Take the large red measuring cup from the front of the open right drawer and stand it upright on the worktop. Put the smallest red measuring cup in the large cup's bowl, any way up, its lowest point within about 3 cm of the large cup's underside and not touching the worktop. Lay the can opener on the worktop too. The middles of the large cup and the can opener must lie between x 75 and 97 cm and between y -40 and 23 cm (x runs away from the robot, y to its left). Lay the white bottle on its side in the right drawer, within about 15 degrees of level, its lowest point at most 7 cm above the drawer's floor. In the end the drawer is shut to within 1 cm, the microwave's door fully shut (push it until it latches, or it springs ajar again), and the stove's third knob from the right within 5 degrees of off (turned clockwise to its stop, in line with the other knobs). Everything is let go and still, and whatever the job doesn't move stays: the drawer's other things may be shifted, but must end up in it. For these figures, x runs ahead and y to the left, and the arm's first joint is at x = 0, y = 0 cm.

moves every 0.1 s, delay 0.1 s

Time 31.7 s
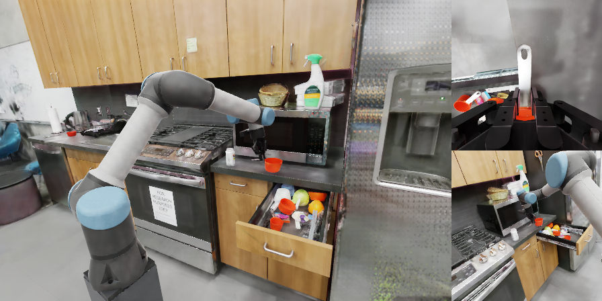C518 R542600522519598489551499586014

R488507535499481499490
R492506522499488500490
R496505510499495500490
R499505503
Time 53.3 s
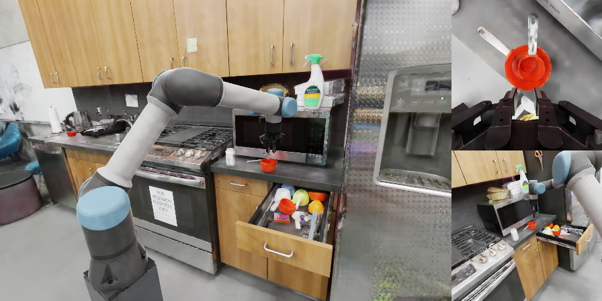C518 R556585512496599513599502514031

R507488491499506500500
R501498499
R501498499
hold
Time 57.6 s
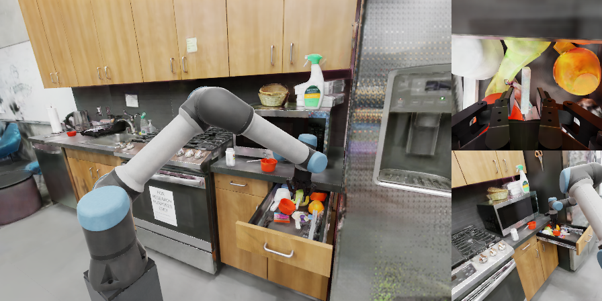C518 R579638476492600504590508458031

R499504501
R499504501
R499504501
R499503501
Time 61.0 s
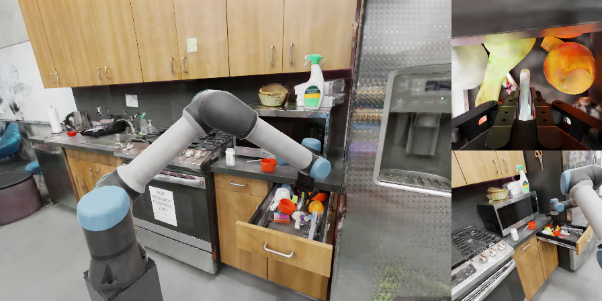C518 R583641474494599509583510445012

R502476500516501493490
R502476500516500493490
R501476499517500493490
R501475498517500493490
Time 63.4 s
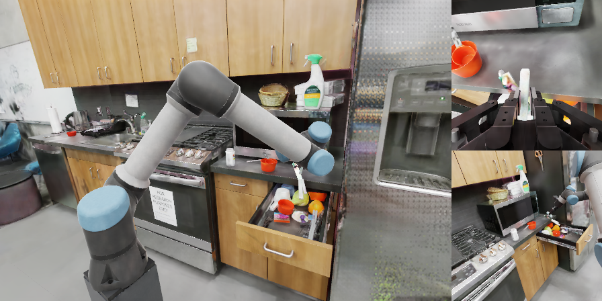C518 R583595485500577564595520476012

R498468512485486501490
R498467512485486501490
R499478507490490500490
R500489503496496499490
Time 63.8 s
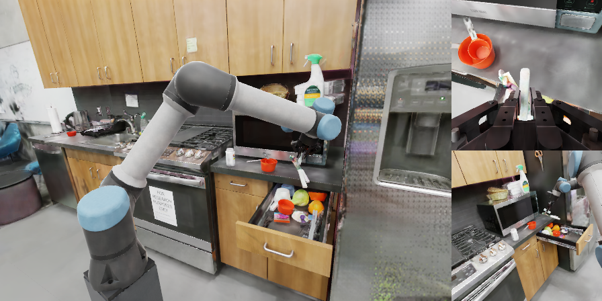C518 R582587489491586550598518487012

R501498500
R501497500
R501497499
R501497499
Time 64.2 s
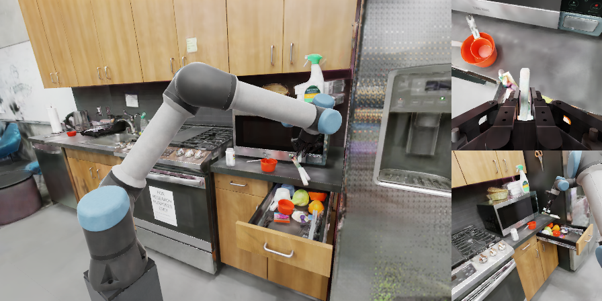C518 R583586489491586550598517487012

R501498499
R500498500
R500498500
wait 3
R501501501498498499490
R503506506495492497490
R506513514491484494490
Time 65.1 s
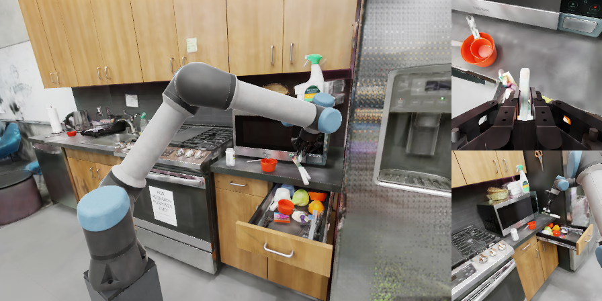C518 R583586489492587548598515489012

R507520522487476492490
R506524526484470490490
R503527529482465490490
R499527529482462491490
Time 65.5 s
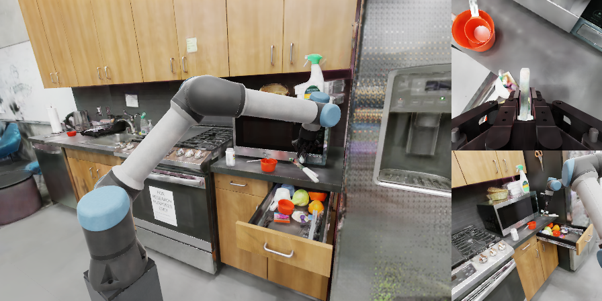C518 R585593498490596527597504522012

R496525528482462492490
R493522525483464494490
R492519521484468496490
R492516517487474498490
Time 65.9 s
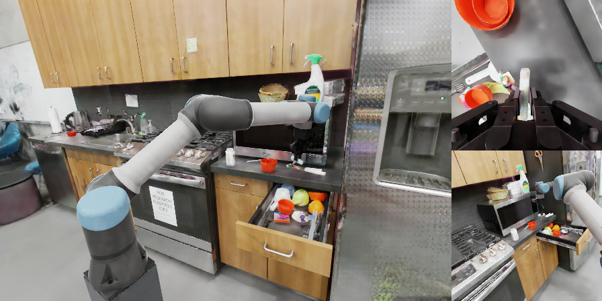C518 R584599507492600501578505563012

R494512510492484499490
R497508505497493500490
R498506502
R499505501
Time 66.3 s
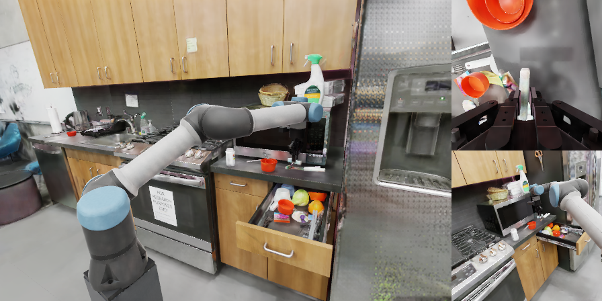C518 R583601509494600494568508573012

R499505501
R499505501
R499506501
R499504500
R499502500
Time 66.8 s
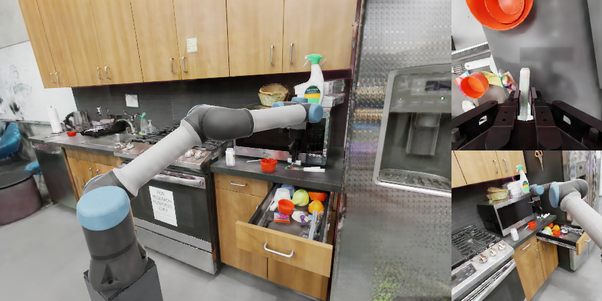C518 R582602509494600494568509573012

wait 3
R500503500
R500505500
R500506500
R500505500
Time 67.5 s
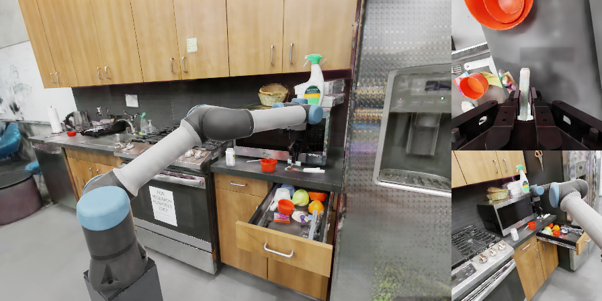C518 R582603509494600494568509573012

R500505500
R500505500
R500505500
R500505500
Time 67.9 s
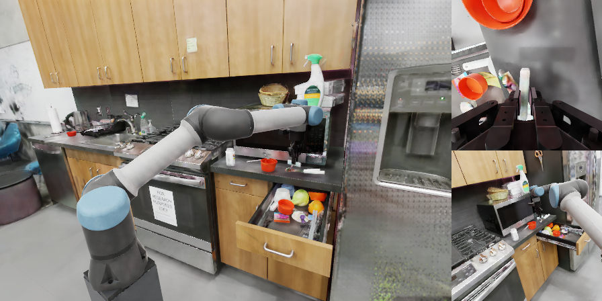C518 R582604509494600494568509573012

R499505500
R499505500
R499504500
R500502500
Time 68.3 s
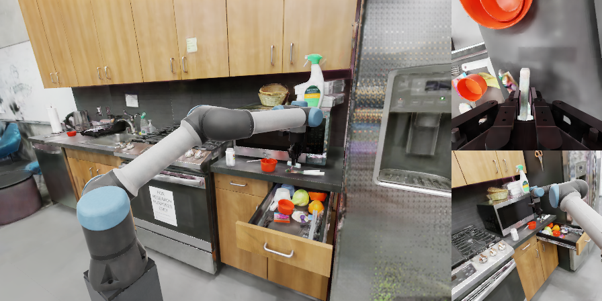C518 R582606509494600494568509573012

R500503500
R500503500
R500504500
R500504500
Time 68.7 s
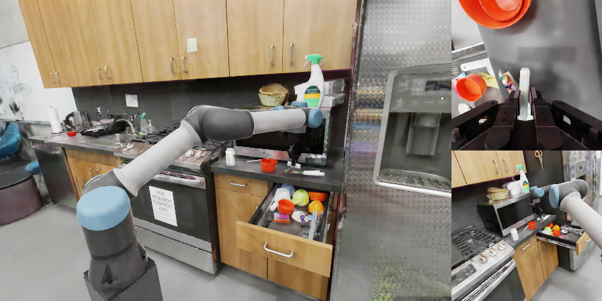C518 R582606509494600494568509573012

R500504500
R500503500
R500503500
R499502500
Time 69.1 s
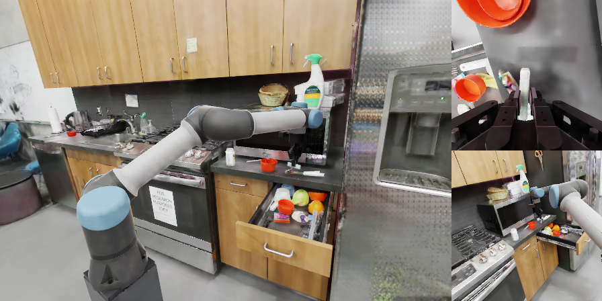C518 R582607509494600494568509573012

R499502500
R499502500
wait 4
R499501499500500500530
R499501499500500500530
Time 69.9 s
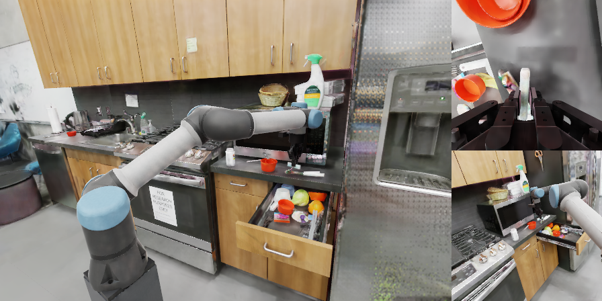C518 R582607509494600494568508573017

R499502499500500500530
R500499500500500500520
R500499500500500500508
hold
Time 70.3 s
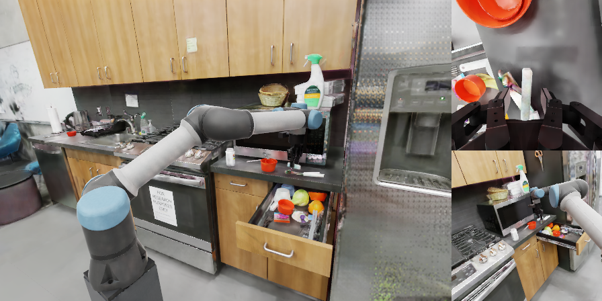C518 R582608509494600494568509573042

hold
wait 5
R498478499500500500508
R496457498500500500508
R490455497505505499512
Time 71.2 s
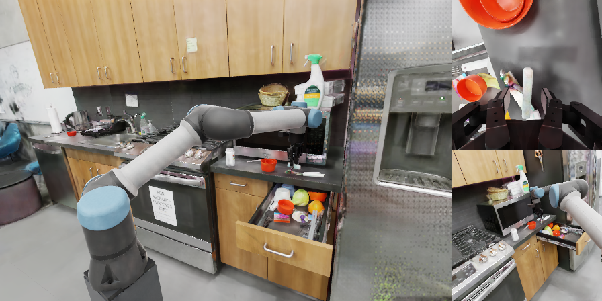C518 R581602509493600494568509573050

R485467496510510498505
R479476494514514497508
R478476493514514497500
R477478492514514497508
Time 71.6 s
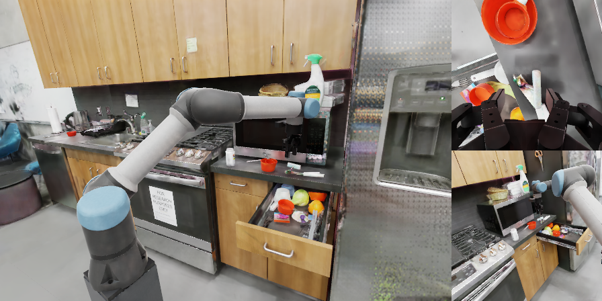C518 R573591507497599511579496561059

R477479492514514497505
R477480491514514497508
R477479491514514497505
R477479491514514497509
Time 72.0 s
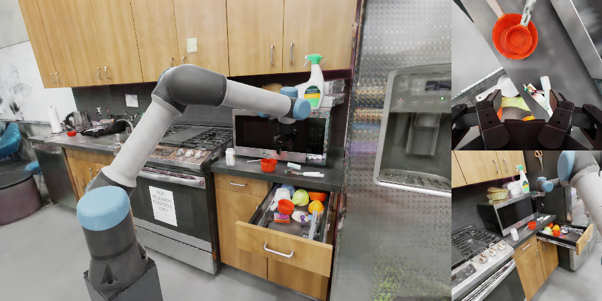C518 R564585504503596529588484544067

R477479491514514497505
R477480491514514497508
R477480491514514498500
R477480491514514498508
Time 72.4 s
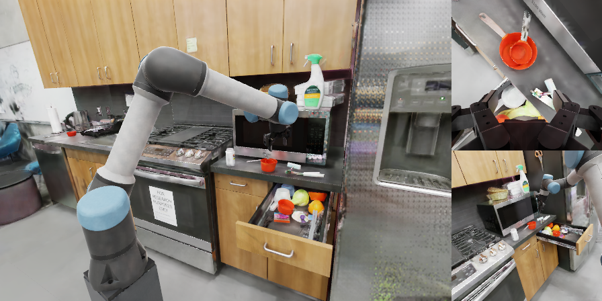C518 R557579501511590542593476527076

R477480491514514498505
R477480490514514497509
R477480490514514497505
R485487493509509498500
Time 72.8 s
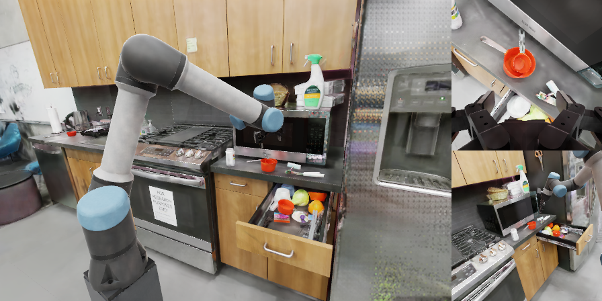C518 R548572498522581555595470506085

R494493497504504499500
hold
hold
hold
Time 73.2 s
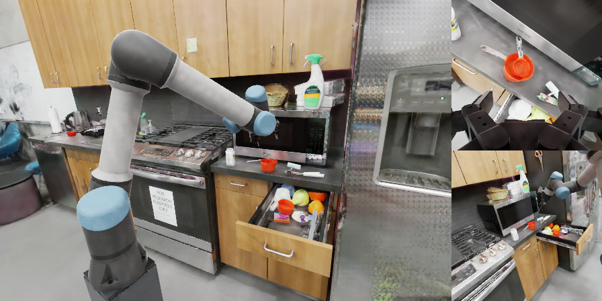C518 R546571498525579557595469501085

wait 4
R500502502
R497506508501502500500
R493512517503504500500
R487518526504506501500
R481524533506507501500
R475528538507509501500
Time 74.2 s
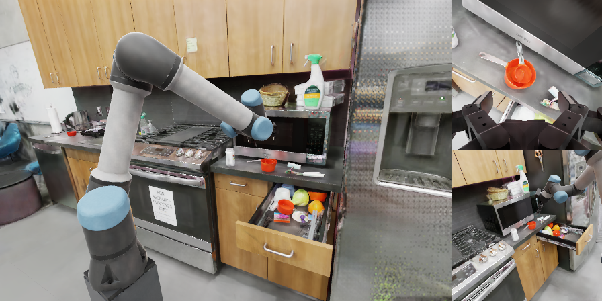C518 R543575505528576559595469493085

R469531541509510501500
R463531543511511502500
R457531542513510503500
R452530540514510504500
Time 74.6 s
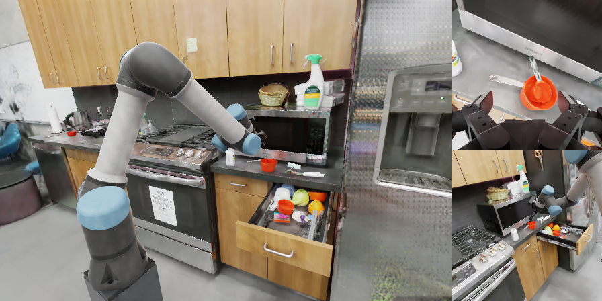C518 R528586522536566566593474475085

R448528536514510505500
R446526531515509506500
R446523526515508506500
R449520520515507506500
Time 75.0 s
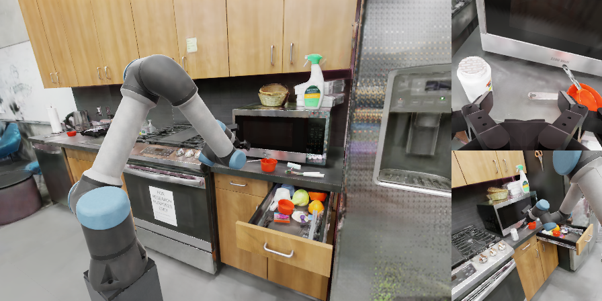C518 R511593532540556572591485462085

R453517516513506506500
R460514511511504506500
R469511507508503505500
R481508504505502503500
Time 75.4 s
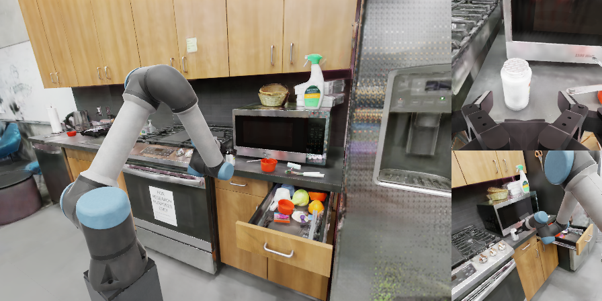C518 R495597536541547578589499454085

R491506502
R497505501
R499504500
R499504500
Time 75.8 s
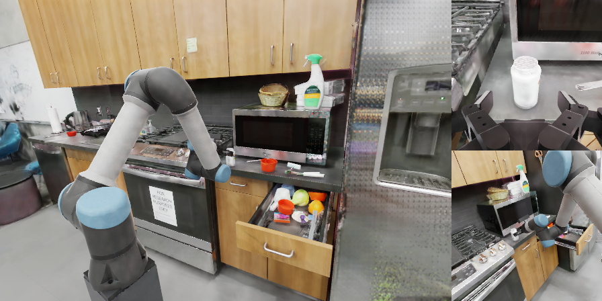C518 R494597537541547578589500454085

R499503500
R499502500
hold
hold
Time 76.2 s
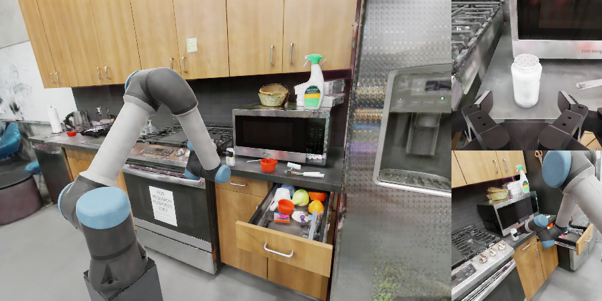C518 R494598537541547578589500454085

hold
R503503505
R505506509
R507508513
R507507512
R508507512
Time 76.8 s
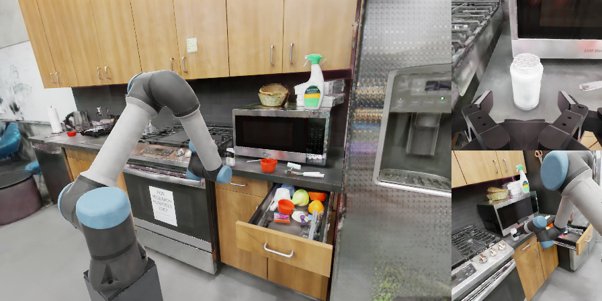C518 R496601540541547578589500454085

R507506511
R506506511
R505504510
R505504509
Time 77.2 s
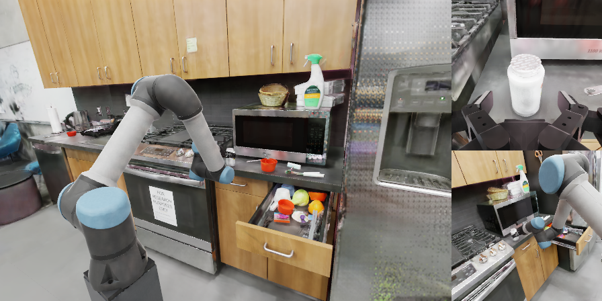C518 R498603544541547578589500454085

R505504508
R505504507
R504503506
R503502506
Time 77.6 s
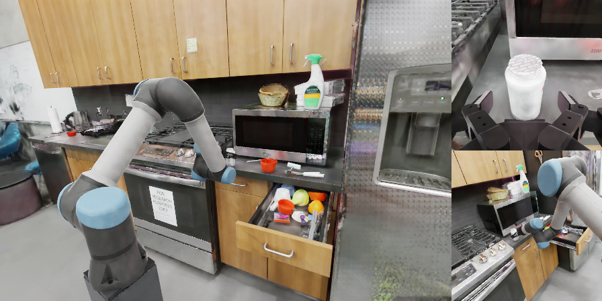C518 R499605546541547578589500454085

R503502506
R503502506
R503502505
R503501504
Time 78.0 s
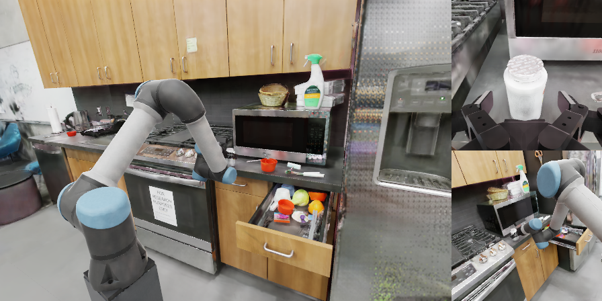C518 R500605548541547578589500454085

R502501504
R502501504
R502501504
R502501503
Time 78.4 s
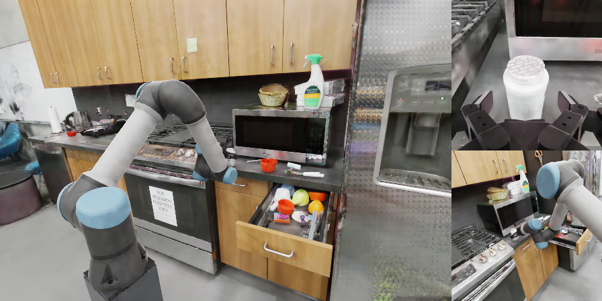C518 R500606549541547578589500454085

R502501503
R502501503
R502501503
R502501503
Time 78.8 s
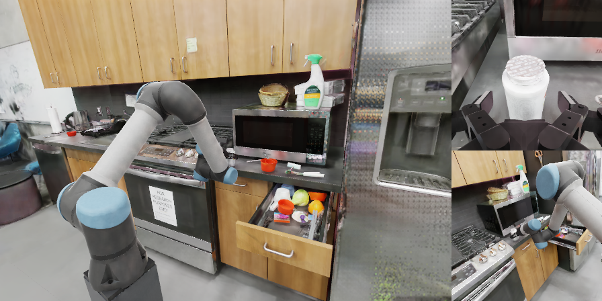C518 R501606550541547578589500454085

R502501503
R502500503
R502500503
R502500503
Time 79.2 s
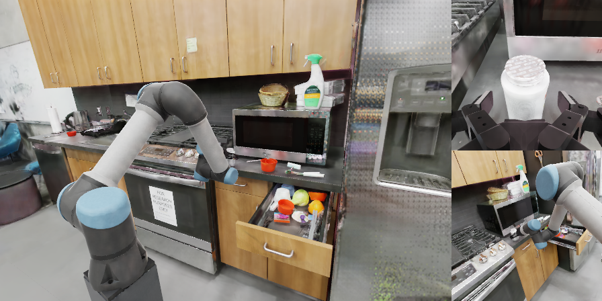C518 R501607550541547578589500454085

R502501503
R501500502
R501500502
hold
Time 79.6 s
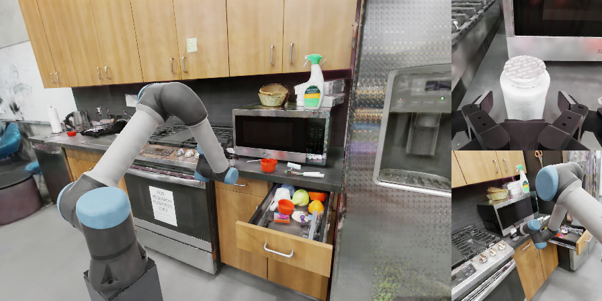C518 R502607551541547578589500454085

hold
hold
hold
R500499500500500500460
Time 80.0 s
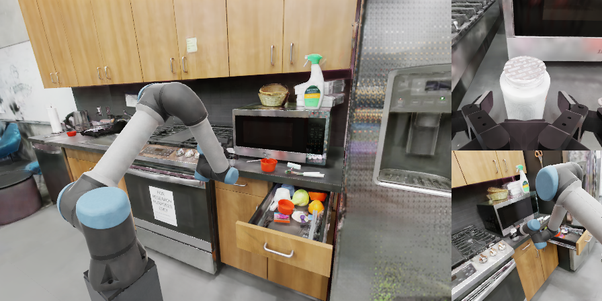C518 R502607551541547578589500454085

R500499500500500500460
R500499500500500500460
R500499500500500500460
R500499500500500500460
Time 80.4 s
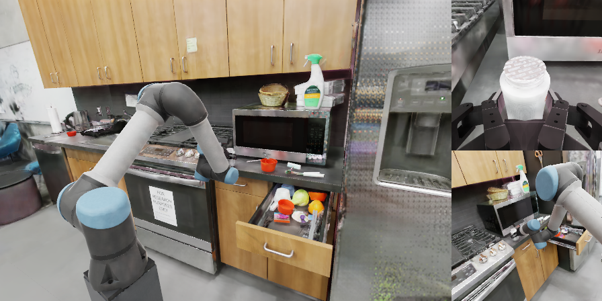C518 R502607551541547578589500454050

R500499500500500500460
R500499500500500500460
R500499500500500500460
hold
